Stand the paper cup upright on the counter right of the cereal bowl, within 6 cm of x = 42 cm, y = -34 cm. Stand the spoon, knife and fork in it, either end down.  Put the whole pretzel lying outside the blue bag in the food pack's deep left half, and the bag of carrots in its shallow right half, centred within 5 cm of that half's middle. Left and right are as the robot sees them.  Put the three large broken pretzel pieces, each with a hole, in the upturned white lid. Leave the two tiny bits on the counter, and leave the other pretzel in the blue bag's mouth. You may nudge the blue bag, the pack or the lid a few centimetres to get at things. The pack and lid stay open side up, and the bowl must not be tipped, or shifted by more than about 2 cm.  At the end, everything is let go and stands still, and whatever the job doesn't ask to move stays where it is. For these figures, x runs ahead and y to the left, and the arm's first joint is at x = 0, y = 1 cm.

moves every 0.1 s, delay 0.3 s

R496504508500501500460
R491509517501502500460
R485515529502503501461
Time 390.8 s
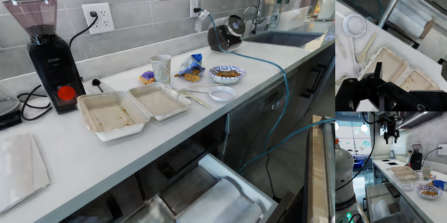C533 R515494345509600499465503407082e620428306

R479519540503504501470
R479518541503504501479
R478518543503504501487
R477518544503504501500
R476517545504504501500
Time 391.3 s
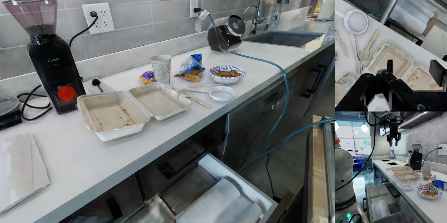C533 R511499352509600500462503408046e616428308

R476518546504504501500
R475518547504504500500
R475518546504504500500
R474518547504505501500
R474518547504505501500
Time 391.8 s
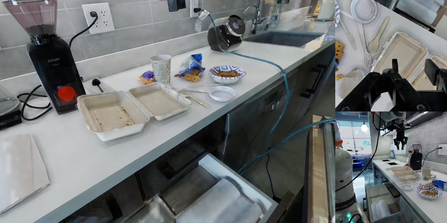C533 R504506366508600502458505410041e607428315

R475518546504505501500
R475518547504505501500
R474518547504506501500
R474518547504506501500
R474518547504506501500
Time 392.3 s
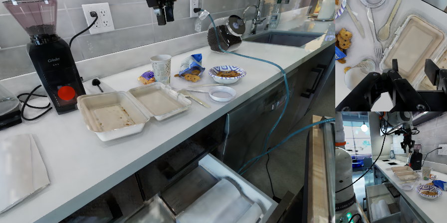C533 R497514380508600504454507412041e597431322

R474519548504505500500
R475518547504505500500
R476517544504505501500
R477515540504505501500
R480512535504504501500
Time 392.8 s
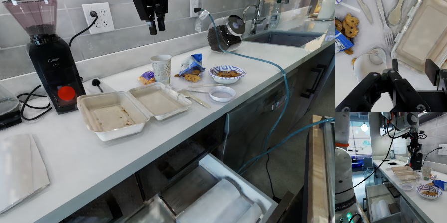C533 R489522396507600506448509415041e587436331

R483509530504503500500
R486506526504503500500
R490503520503503501500
R492502518503503501500
R493502516503502501500
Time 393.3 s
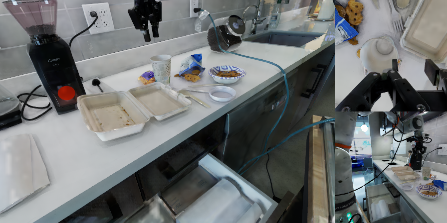C533 R483527405507599507446510417041e580441337

R493502516503502500500
R493503517503502500500
R493503517503502500500
R494503517503502500500
R496502514503502500500
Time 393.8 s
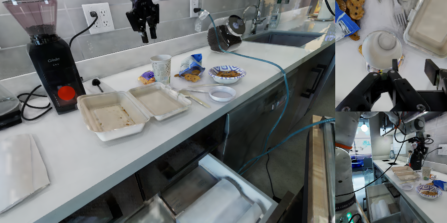C533 R481528408507599508445510417041e578443339

R497500512503502500500
R498499510502502500500
R499498509
R499499508
R500499507
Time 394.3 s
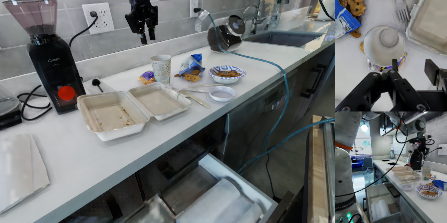C533 R480529410507599508444511418041e576445340

R500499506
R500500504
R500500502
hold
hold
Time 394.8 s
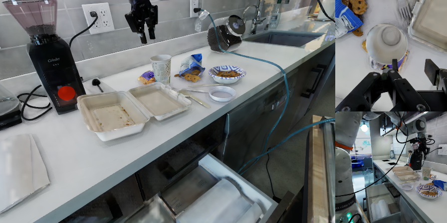C533 R480529411507599509443512419041e576445340

hold
R502512499
R505524498
R507538497
R511547496
R512544495
R512540496
R510536497
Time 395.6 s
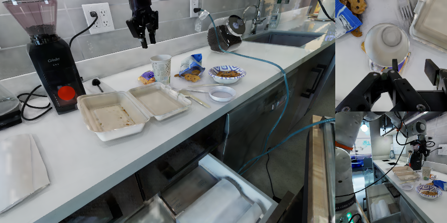C533 R481539412508599509443512419041e575446341

R509528498
R507521498
R506514498
R505508499
R505504499501500501460
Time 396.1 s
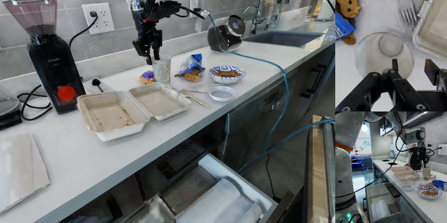C533 R483550411508599509443512419041e574447342

R505503499501500501460
R505502498501500501462
R505502497501500501470
R505501497501500501479
R506501497501500500487
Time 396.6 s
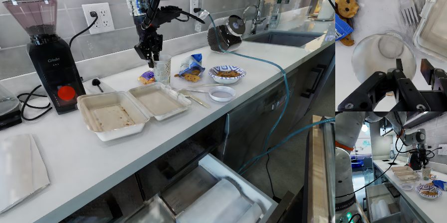C533 R483552412507599510443512419021e574448343

R506500497500500500494
R505500496500500500495
R505500497500500500495
R504500497
R503500498
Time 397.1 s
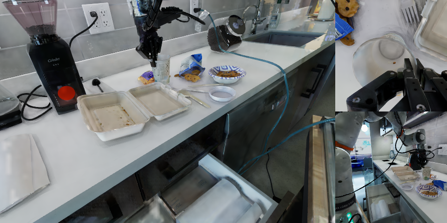C533 R483552412507599511443512419006e574447342

hold
hold
R499492500
R499484501
R499469501
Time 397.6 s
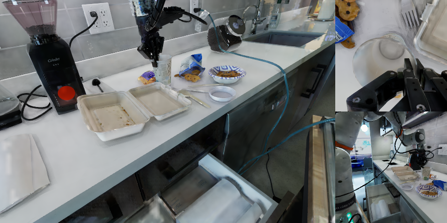C533 R484552411507599511443513419006e575446342

R499455500
R499448500
R499445499
R497460499
R496476498
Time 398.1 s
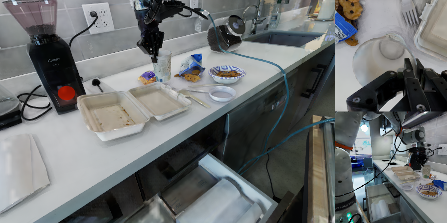C533 R485544411506599512443513419006e577444340

R495489497497498499495
R495496497497498499495
R495497497497498499495
R494497497497498499495
R493497498497498499495
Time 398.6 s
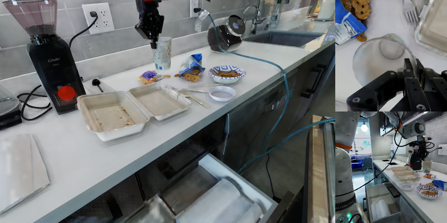C533 R485535412506599513442514420006e579442338

R493498499
R494500500
R496501501
R498501501
R500501500
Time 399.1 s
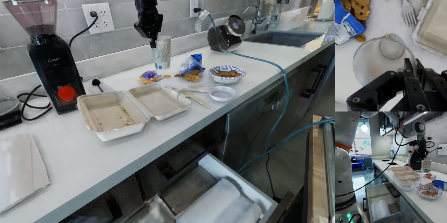C533 R484534411507599510443513419006e579443339

hold
R502499499
R502499499
R502499499
R502499499
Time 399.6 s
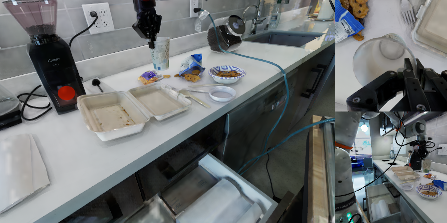C533 R484534411507599510444512418006e579443339

R502499499
R502499499
R502499499
R513496502
R524492506
R538490509
R548488512
R553488512
R554491511
R554494510
R553497509
R539499506
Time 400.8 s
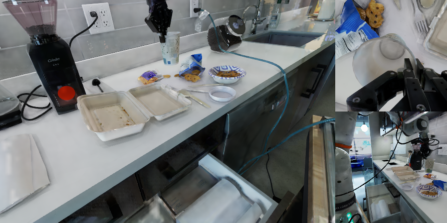C533 R500530417509599509443512419006e586439337

R537502508502499503495
R538503509502499503495
R543505512502499503495
R536504510502499503495
R537503511502499503495
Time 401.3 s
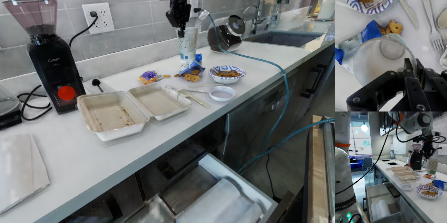C533 R515529420509599508443512419006e594434334

R538503511502499503495
R542504512502499503495
R534503510502499503495
R536503511502499503495
R537503511502499503495
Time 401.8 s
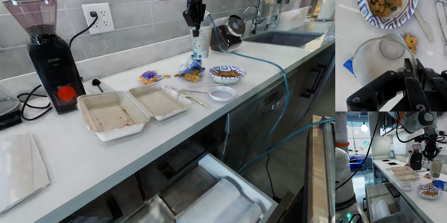C533 R530530424509599508443512419006e600432331

R542503513503499503495
R534503511503499503495
R536503512503499503495
R537502512503499502495
R542503514503499502495
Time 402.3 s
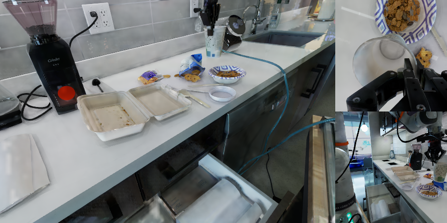C533 R543531428509599508443511419006e604431329

R534502513503499502495
R535503513503499502495
R537504514503499502495
R542506515503499502495
R534505513503499502495
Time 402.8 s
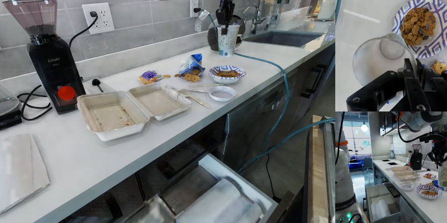C533 R557531431509599507443511419006e609430328

R529516511504498502495
R523525509504498502495
R521532508504498501495
R517529507503499501495
R513528508503499501495
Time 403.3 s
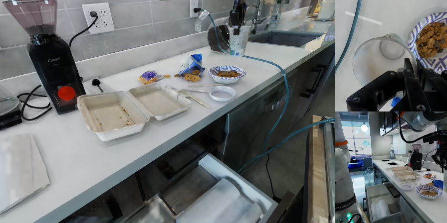C533 R570536435508599508443511419006e611429327

R509525509503499501495
R506523509503499501495
R504520509503499501495
R503517508503499501495
R502513508503499501495
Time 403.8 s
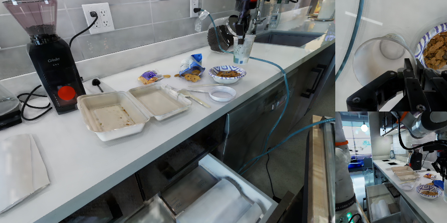C533 R575544435507599508443510419006e611430329

R502512508503499501495
R501512508503499501495
R501512509503499501495
R501513509503499501495
R501511509503499501495
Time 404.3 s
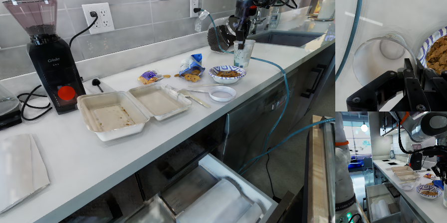C533 R575549435508599508443511419006e610430331

R501508508503499501495
R501506508503499501495
R501504508503499501495
R501503508503499501495
R501503508503499501495
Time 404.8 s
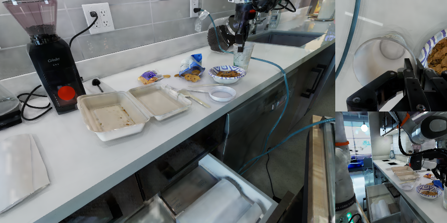C533 R575551435508599508443511419006e609431332

R501503506
R501503504
R501502502
hold
hold
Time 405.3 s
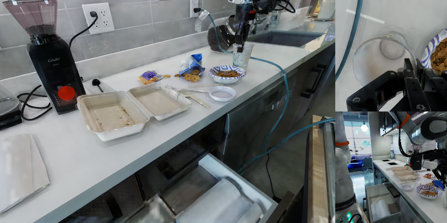C533 R575551437507599510443512418006e609431332

hold
R500501500500500500524
R500501500500500500524
R500500500500500500523
R500499500500500500515
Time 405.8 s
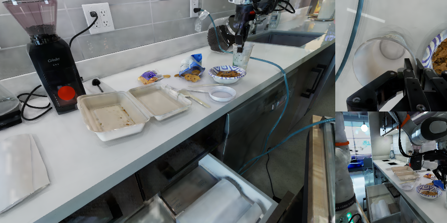C533 R575552437507599511444512418007e609431332

R500498500500500500507
R500498500
R500498500
R500498500
R500498500
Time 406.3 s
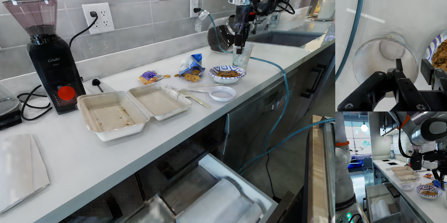C533 R575552437507599510444512418030e609431331

R500498500
R500498500
R500498500
R499487499
R498476498
R492465489499501500500
R486458478498502500500
R477468466497504500500
R469481458497505500500
R467494454497506500500
R467503452497507500500
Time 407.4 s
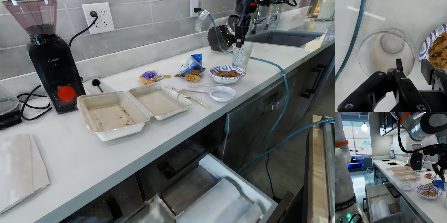C533 R573542435505599511443512419030e611430328

R469506451496508500500
R470506451496508500500
R470504451496508500500
R470503450496508500500
R470503450496508501500
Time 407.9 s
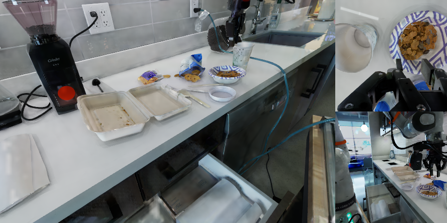C533 R560541422504599509439510421030e613428321

R470503450497508501500
R470503450497509501500
R471503451497509501500
R470504452496508501500
R470504452496508501500
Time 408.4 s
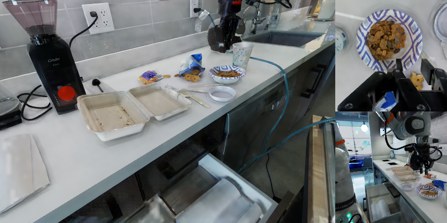C533 R548543408503600507434507425030e614428318

R471505453497508501500
R471509454497508500505
R472513454497508500505
R472516456497509501500
R480514468498507501500
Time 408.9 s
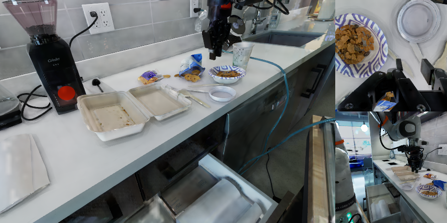C533 R536544393502600504430504429031e613428315

R482517474498507501500
R484520478498506501500
R483522479498506501500
R483522479498506501500
R485520481498505500500
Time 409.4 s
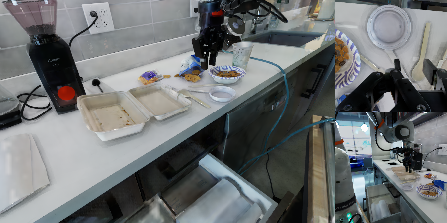C533 R529548382501600502426502433035e612428315

R489515485498505500500
R490513487499504500500
R491512489499504501500
R491512488499504501500
R492513487499504500500
